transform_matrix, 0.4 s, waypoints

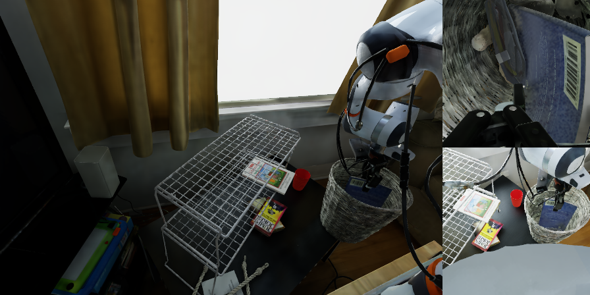R 377 -331 233, -11 6 -99, 77 -62 -12, 51. Camera 24 455 868, 73 -31 -61, -35 -94 5
matrix: 0.626 0.772 -0.110 0.377 0.780 -0.623 0.062 -0.331 -0.021 -0.124 -0.992 0.233; gripper: 0.051

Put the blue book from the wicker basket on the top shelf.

matrix: 0.633 0.767 -0.110 0.370 0.774 -0.626 0.091 -0.323 0.000 -0.143 -0.990 0.241; gripper: 0.050
